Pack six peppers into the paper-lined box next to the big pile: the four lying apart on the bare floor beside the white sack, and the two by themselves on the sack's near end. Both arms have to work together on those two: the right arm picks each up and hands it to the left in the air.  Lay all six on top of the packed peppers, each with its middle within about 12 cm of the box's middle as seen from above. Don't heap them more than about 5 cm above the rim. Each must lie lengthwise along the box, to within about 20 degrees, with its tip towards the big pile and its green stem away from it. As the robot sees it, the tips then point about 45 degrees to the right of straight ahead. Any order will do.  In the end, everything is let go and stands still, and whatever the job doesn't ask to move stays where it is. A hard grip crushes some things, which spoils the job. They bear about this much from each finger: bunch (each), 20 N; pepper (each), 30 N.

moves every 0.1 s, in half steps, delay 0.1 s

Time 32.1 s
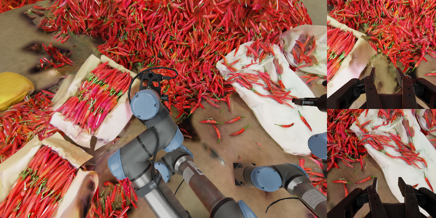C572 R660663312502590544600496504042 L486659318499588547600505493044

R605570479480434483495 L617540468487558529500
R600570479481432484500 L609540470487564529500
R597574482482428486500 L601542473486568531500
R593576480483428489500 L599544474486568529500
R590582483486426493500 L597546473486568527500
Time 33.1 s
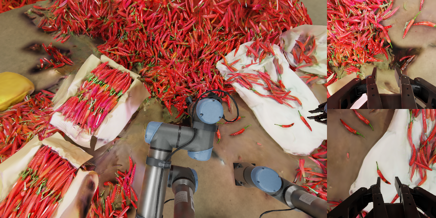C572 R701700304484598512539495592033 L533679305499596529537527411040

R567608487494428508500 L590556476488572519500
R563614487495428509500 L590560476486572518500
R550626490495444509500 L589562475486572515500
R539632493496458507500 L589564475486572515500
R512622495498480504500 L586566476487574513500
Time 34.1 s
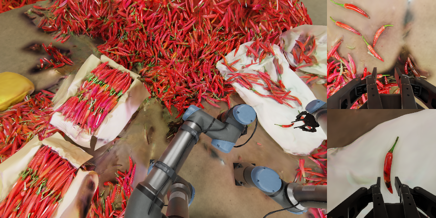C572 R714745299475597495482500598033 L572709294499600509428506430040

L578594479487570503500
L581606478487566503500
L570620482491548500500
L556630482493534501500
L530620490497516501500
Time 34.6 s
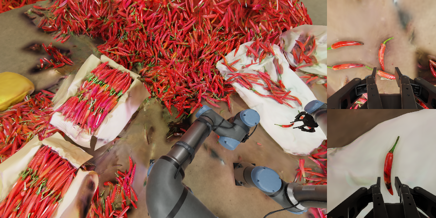C572 R714745299475597495482500598033 L589732289499600501404500472040

L513606496498508499500
L500576500
L500558500
L500526500
L500512500
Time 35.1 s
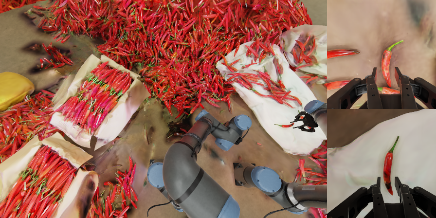C572 R714745300475597495482500598033 L591752289500600500403500477040

hold
hold
R496510498501498498500 L497510505500498500500
R492518498503496499500 L495520511500496500500
R490526497 L495530509
R492524498 L497532505
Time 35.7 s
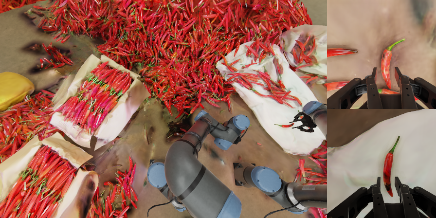C572 R713747300475597496481499598033 L591754290500600500403500476040

R493520496 L499528502
R495516497 L499524502
R496514498 L500516500
R496512498 L500514500
R496508498500500500485 L500508500500498500480
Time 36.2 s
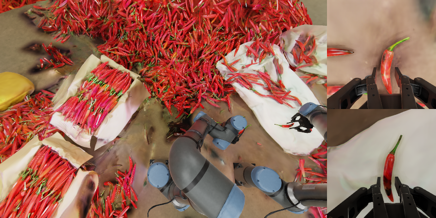C572 R712751300475597496480499598033 L591759290500600500403500476040

R497504496500500500485 L500504500500498500480
R499502497500500500485 L500502500500498500481
hold
hold
hold
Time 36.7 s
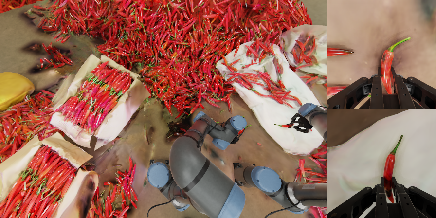C572 R712752299475597496480499598018 L591760290500600500403500475020

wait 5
R500484500 L500484500
R500470500 L500470500
R501442503 L502440501
R501426503 L503424504
R501428503 L503428504
R501444503 L502446501
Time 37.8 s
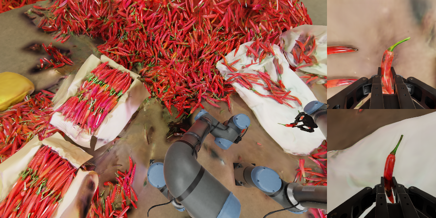C572 R712742299475597496480499598018 L591750290500600500403499475020

R501472503 L502472501
R501486503 L502484501
L502496501
L502496501
L502496501
L502496501
hold
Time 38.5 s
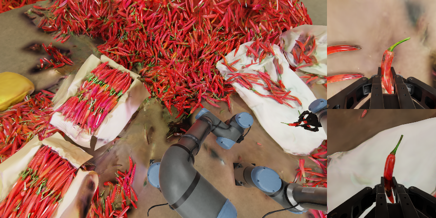C572 R712737299475597496480499598018 L591745290500600500403500475020

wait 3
R499482502 L497482501
R497464501 L497464501
R486434506500496500500 L487434504
R475416510500494500500 L476416508500502500500
R450394519500488500500 L448394514500504500500
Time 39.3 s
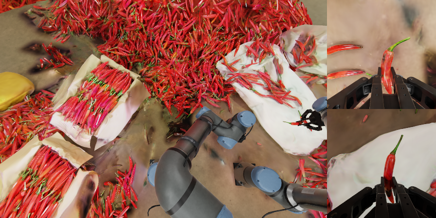C572 R710729300475597496479499598018 L589737290500600500403500475020

R431386526500486500500 L427386519500506500500
R407388533498480499500 L401388524500510500500
R396394537498480499500 L390396527500512500500
R386404539496478498500 L378408528500516500500
R382410539496478498500 L374414528500516500500
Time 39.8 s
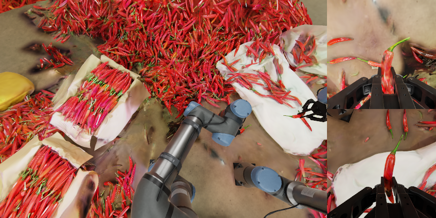C572 R689702307477597491465500594018 L567711296500600500402500483020

R375420542499476497500 L367422527500518500500
R374424541504474497500 L365426528502518501500
R371430542512474495500 L362434529502518501500
R367432540518474496500 L360438528500518500500
R367438540527474496500 L357444526500518500500
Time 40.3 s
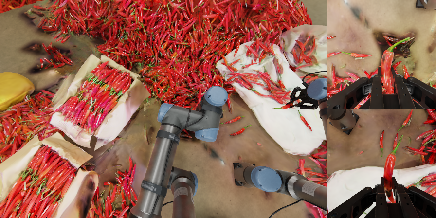C572 R663686316481598491449498586018 L540696301499600500400499495020

R368442539532474498500 L355446525500518500500
R367446536540474500500 L354452522500518500500
R366448535546476503500 L353454524500518500500
R365452532547476508500 L351458521500518500500
R365454532547478513500 L351460521500516500500
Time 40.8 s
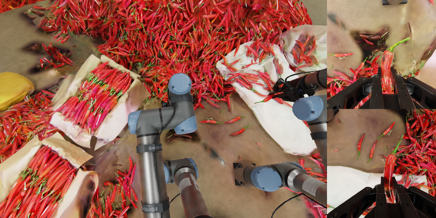C572 R629671325479596520432471567018 L503683307499600500401499511020

R363458527546478516500 L348466517500516500500
R359458525546478519500 L348470517500518500500
R359462521545478523500 L347476514500518500500
R359464518543478526500 L347478514498518499500
R357468513538480531500 L347484514498518499500
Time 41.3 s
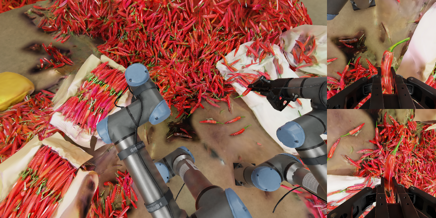C572 R600662331461581545429443542018 L472677311499600500403499523020

R354470509537480532500 L344486515500518500500
R352474504534480535500 L344494515500518500500
R353480502534480535500 L343500514500516500500
R353484497530482538500 L344512515500514500500
R352488492529482540500 L344518515500512500500
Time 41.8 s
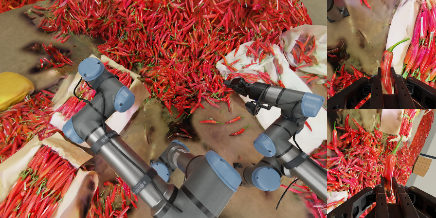C572 R567655332435551556444417510018 L437675314499600500407499536020

R352492488526480542500 L351540516500508500500
R352494486524480541500 L357558517
R353498481519480539500 L390582514
R350500478516480535500 L417590509
R353502475511480528500 L457586505
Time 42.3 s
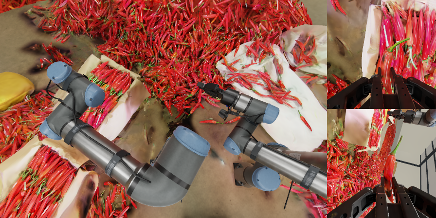C572 R533652329415515551474404486018 L406686318499600500409499540020

R356502474509480522500 L472576502
R378504476504484513500 L491556500
R394506480503486508500 L494544499
R427506485501490503500 L498528499
R446504488502494501500 L500524500
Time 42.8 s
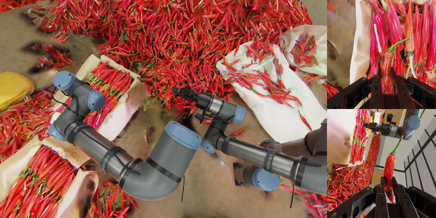C572 R505652323408501539490403479018 L401699318499600500409499540020

R474504494 L500514500
R487504498 L500508500
R499504502
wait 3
L500502500500502500509
L500502500500502500509
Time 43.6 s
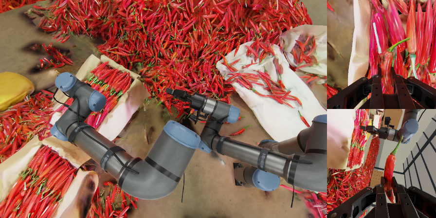C572 R499652322407500538491403478018 L401702318499600500409499541020

L504484500500502500509
L509468500
L532440503499500497500
L549428505
L581416508492500480500
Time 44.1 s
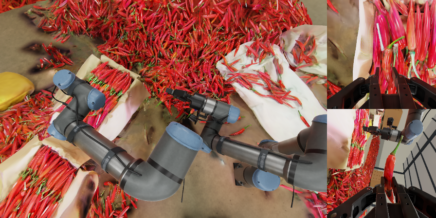C572 R499652322407500538491403478018 L404695318500600500409501541029

L599416508486500466500
L610420509476500445513
L609432506473502437513
L607438505472502432512
L610440504474502433500
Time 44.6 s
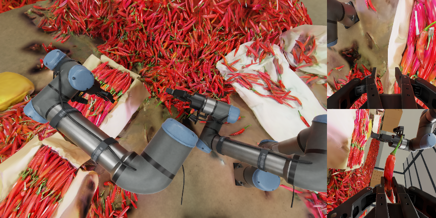C572 R499652322407500538491403478018 L427678319535593485416538539042

L610444504471500434500
L611446502472500432500
L612450501472502432500
L613450499474502433500
L614452497472502432500
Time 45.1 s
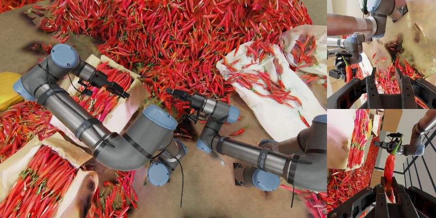C572 R499652322407500538491403478018 L456664319579551465455586523042

L614454497472500432500
L618460493473500437500
L620462489477500444500
L610472482485500463500
L598478480492500480500
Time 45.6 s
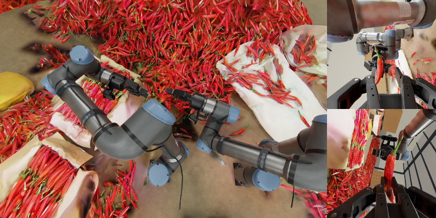C572 R499652322407500538491403478018 L480656318592506460496600505042

L573488481
L553492484
L525498490
L511500496
hold
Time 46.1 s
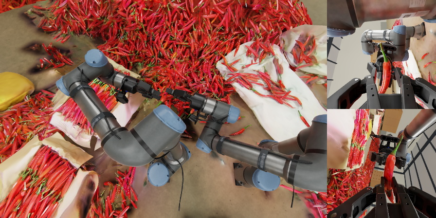C572 R499652322407500538491403478018 L493653314592500460501600503042

hold
L513502496499502502500
L526504493
L531506491497504501500
L529504492
L522502493
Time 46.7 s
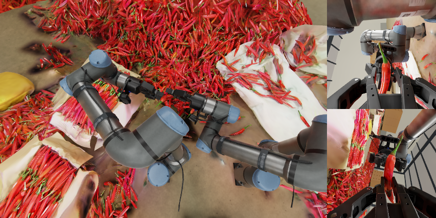C572 R499652322407500538491403478018 L497654313591500459501600502042

L517500493
L507500495499500502476
L504500497499500502475
L500500500500500500477
L500500500502500501492
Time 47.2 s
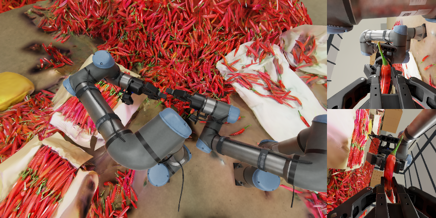C572 R499652322407500538491403478018 L499654312591500458500600501022

hold
hold
hold
hold
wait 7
R500500500500500500520
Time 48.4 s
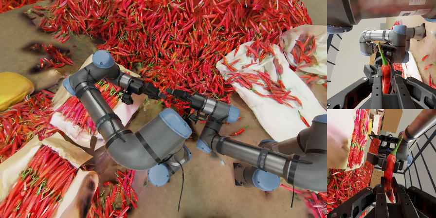C572 R500652322407500538491403478018 L499654312591501458500600502018

R502500501500500500520
R502500501500500500520
R502500501500500500508
R516500495 L492500503
R532500489 L483500507
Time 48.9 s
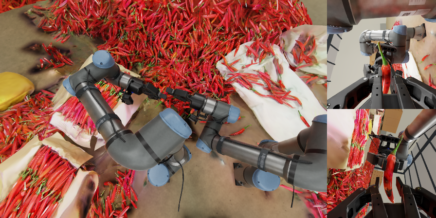C572 R500652322407500538491403478038 L499654312591501458500600502018

R565498486500504500500 L469500513
R586496485498506499500 L461502516
R618494497495512497500 L445504519
R635494508492514494500 L438504520
R647496523486520488491 L423506524504500506500
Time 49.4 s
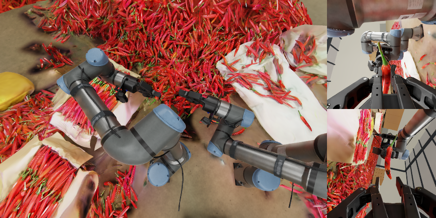C572 R518652320409503542488403481038 L491655315591501458500600502018

R647498532481524484491 L418508524505500512500
R646500540475528478491 L409514525511500519500
R643500545472530477500 L408514523512500522500
R641502545465532476500 L406516522515500528500
R639502544461534476500 L407516520515500532500
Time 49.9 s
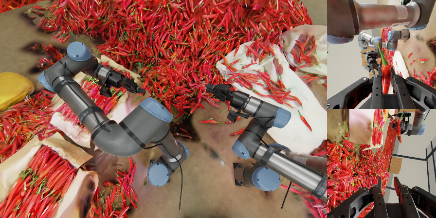C572 R550653328422525557471404503029 L471657321590516459487599509018

R640506537459536475500 L409518521519500534500
R641506536460536477500 L409518521519502534500
R643508528459536479500 L409520521519502534500
R643510523458538481500 L407520520517502533500
R642514511457538483500 L408522518519500534500
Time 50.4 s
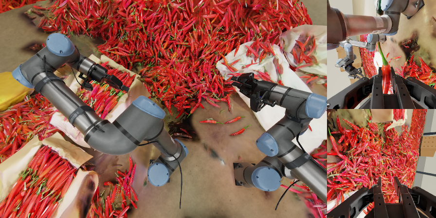C572 R582656336447558562460419542029 L451661325581545462461589523018

R643518510456540485500 L408522518519500534500
R643520501457540487500 L407524516519500534500
R640524497455542486500 L407520516517502533500
R640526490456542489500 L409522517516502535500
R640528488456542489500 L409522517518502536500
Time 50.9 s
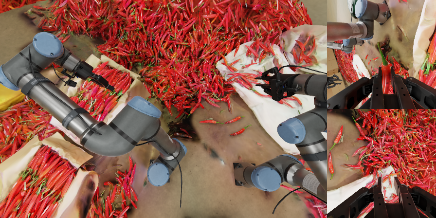C572 R615661337473583549471444578029 L429666329565570470440571536018

R640530481455542491500 L409526517518502536500
R637532477454544493500 L410526515519502534500
R636534475455544495500 L410528515517502533500
R635536472459546497500 L410528513517502533500
R634538469465546498500 L410530513517502533500
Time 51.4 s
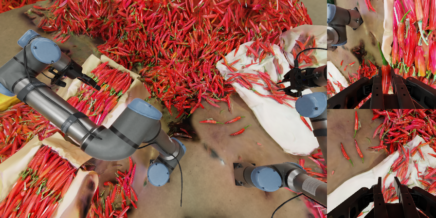C572 R646669332491597522500478597029 L408671333542589481423546545018

R635538468469546500500 L412530514518502536500
R636540466477546502500 L410534513518502536500
R636542466481548502500 L412534514516502535500
R633546462490548502500 L413538512514502530500
R633546462495548502500 L413540512513502527500
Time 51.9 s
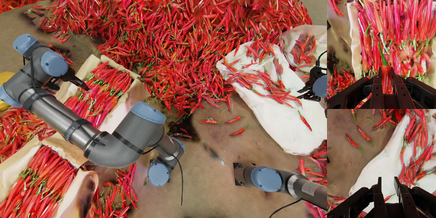C572 R677678325495600504536498593029 L387678337515599493415517550018

R633550460500546500500 L414548510512502522500
R632554461500546500500 L416550511509502518500
R630560460500544500500 L427554510504502511500
R628564460499544502500 L437556509
R625572458499542502500 L453554505
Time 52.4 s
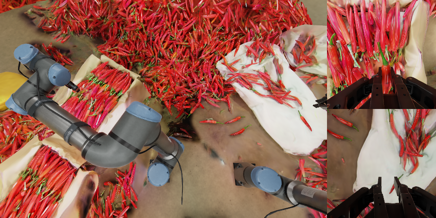C572 R707690316496600504567499575029 L369688340500600500415500552018

R622576459500540500500 L460548504
R617586459500534500500 L474542503
R614592461500532500500 L481538502
R599604465499526502500 L490532502
R585610469500522500500 L493530501
